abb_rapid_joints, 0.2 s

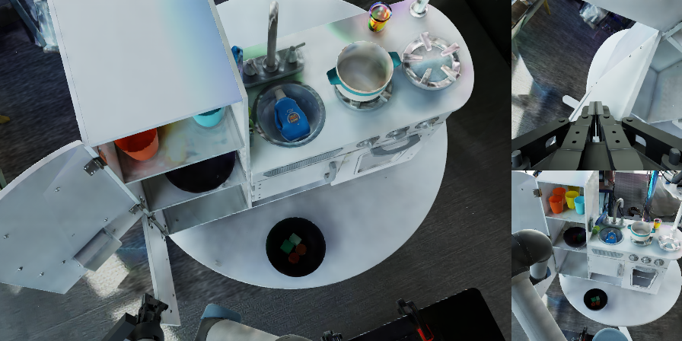R joints -129 -31 96 -181 -125 10, 457 541 -102, 68 -9 -73, 36 -82 44, 1. Camera 311 338 1119, 27 -10 -96, -35 -94 0
MoveAbsJ [-129.4,-31.0,96.0,-181.2,-125.2,9.9], vmax, fine, tool0;
g_MoveTo 1.3;

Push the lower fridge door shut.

MoveAbsJ [-130.3,-32.1,98.1,-182.4,-125.2,8.8], vmax, fine, tool0;
g_MoveTo 0.2;
